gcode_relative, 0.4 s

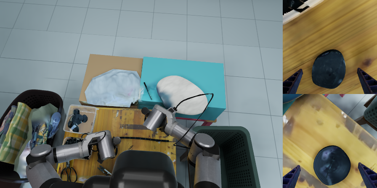R 432 -126 23, 22 -24 -94, -74 -67 0, 88. L 262 179 21, 9 15 -99, 88 -48 1, 86. Camera 45 -21 1286, 42 2 -91, 6 -100 0

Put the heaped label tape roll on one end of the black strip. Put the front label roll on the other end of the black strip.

T1 G91 G1 X0.5 Y1.3 Z-6.3 A0.0 B0.0 C0.0 S88.4
T2 G91 G1 X0.0 Y-0.7 Z-6.5 A0.0 B0.0 C0.0 S87.6
